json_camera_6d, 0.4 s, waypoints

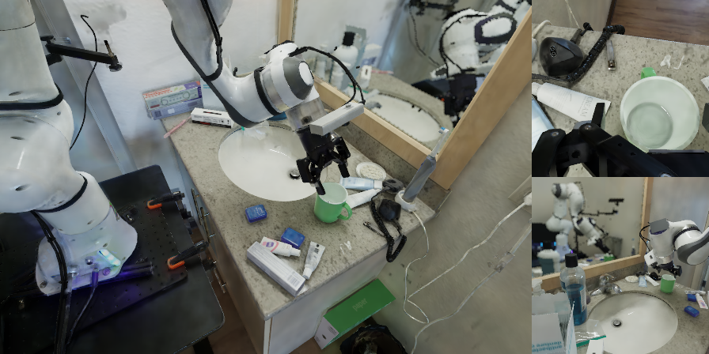R 173 22 669, 41 89 21, -77 46 -44, 87. Camera 589, 2 -70 -71
{"arm": {"position": [0.173, 0.022, 0.669], "rotation": [0.485, -0.021, -0.874, -0.771, 0.462, -0.439], "gripper": 0.087}}

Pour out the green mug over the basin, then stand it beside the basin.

{"arm": {"position": [0.158, -0.033, 0.615], "rotation": [0.506, -0.028, -0.862, -0.768, 0.440, -0.465], "gripper": 0.088}}
